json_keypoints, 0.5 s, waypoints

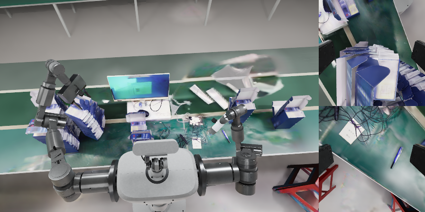R 391 -432 319, 21 0 -98, 63 -77 14, 94. L 528 448 542, -11 -23 -97, -91 41 1, 94. Camera -178 -5 1556, 53 -3 -85, -6 -100 -1
{"right": {"points": [365.6, -431.7, 436.1, 355.5, -388.2, 311.1, 427.1, -475.2, 326.8]}, "left": {"points": [541.7, 475.3, 658.2, 476.4, 471.5, 542.6, 580.2, 424.4, 541.7]}}

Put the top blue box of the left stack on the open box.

{"right": {"points": [365.4, -431.5, 436.3, 355.5, -388.1, 311.2, 427.0, -475.1, 327.0]}, "left": {"points": [565.7, 509.0, 644.3, 513.8, 500.9, 527.1, 596.1, 459.9, 529.5]}}
